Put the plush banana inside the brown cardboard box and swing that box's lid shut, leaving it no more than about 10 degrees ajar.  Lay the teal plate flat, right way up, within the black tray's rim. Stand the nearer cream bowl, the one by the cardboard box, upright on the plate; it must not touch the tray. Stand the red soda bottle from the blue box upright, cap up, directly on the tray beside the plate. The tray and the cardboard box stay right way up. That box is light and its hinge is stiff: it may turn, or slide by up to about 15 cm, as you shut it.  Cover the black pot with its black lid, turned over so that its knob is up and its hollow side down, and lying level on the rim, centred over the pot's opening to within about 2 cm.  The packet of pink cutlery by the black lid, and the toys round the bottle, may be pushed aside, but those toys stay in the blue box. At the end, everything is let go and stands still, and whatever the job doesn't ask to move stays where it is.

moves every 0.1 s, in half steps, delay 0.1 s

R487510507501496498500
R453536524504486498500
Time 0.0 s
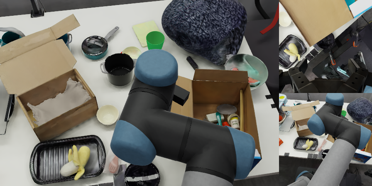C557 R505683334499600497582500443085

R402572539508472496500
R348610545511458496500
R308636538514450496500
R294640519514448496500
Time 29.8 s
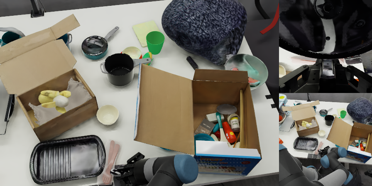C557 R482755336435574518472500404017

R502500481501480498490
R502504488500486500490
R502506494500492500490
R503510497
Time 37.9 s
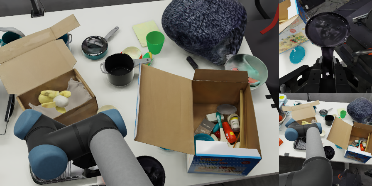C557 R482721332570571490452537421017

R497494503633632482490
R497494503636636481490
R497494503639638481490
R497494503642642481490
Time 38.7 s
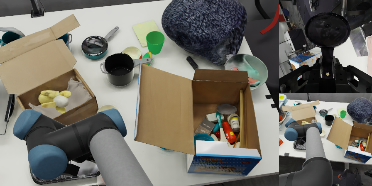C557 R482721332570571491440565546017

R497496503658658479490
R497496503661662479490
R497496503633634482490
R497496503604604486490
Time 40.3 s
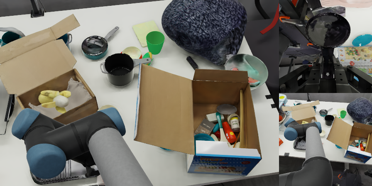C557 R482720333571570491513500599017

hold
R513506500498500490490
R524512502496500479490
R529514503496500473490
R534516502496500466490
R539518503496500461490
R536516503496500463490
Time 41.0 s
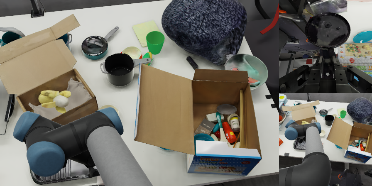C557 R485722333578561490513500599017

R537516505496500461490
R537518505496500458490
R536516503496500461490
R537516505496500461490
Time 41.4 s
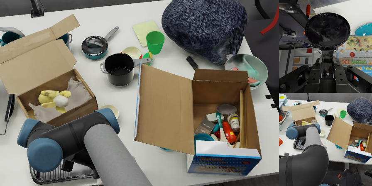C557 R490724333588547488513500599017

R539516506496500458490
R535516505496500463490
R537516505496500461490
R539518506496500461490
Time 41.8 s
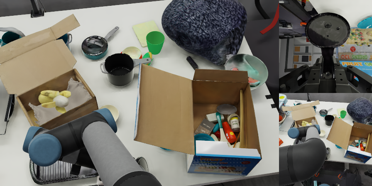C557 R494726334594532488513500599017

R537516505496500463490
R519514505500500487490
R502512504503500513490
R483512505505500535490
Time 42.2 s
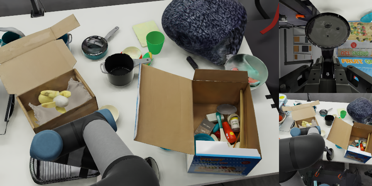C557 R498728335597521488513500599017

R471512505507500549490
R463514504509500553490
R458516504507500555490
R459514503508500548490
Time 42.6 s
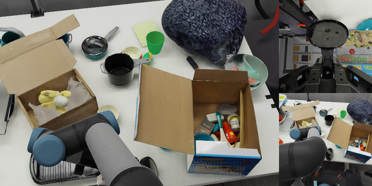C557 R494729335591539488513500599017

R459516503508500545490
R456516503506500543490
R456518503504500542490
R456520503506502543490
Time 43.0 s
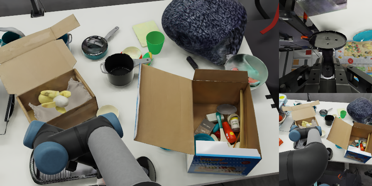C557 R489731336582556490512500599017

R455522502506502543490
R456524503506502543490
R458526502506502543490
R458528502506500546490
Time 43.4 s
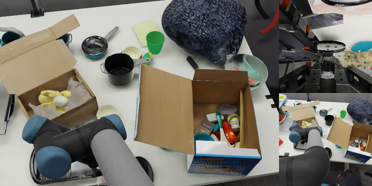C557 R483734337571570491513500599017

R462528503506500543490
R462530503506500543490
R462532503506500546490
R468530502506500541490
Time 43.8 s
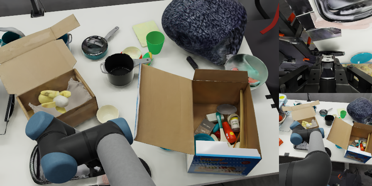C557 R478737337557582493512500599017

R468534502506500543490
R469536500506502543490
R472534500506502541490
R472536500506502543490
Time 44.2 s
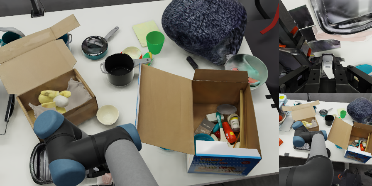C557 R474741338542591494512500599017

R472538500506500543490
R474536500506500543490
R477488500505500532490
R481438498502500523490
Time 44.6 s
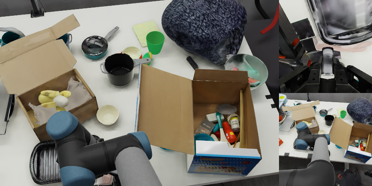C557 R472745338528596496512500599017

R484394497503500513490
R487362497502502507490
R487344497
R487336497
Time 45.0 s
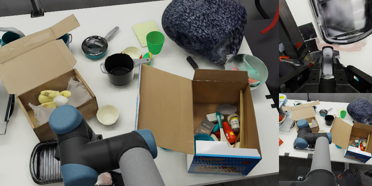C557 R470735338521598497512500599017

R490372497
R493410497
R495448496
R497472497
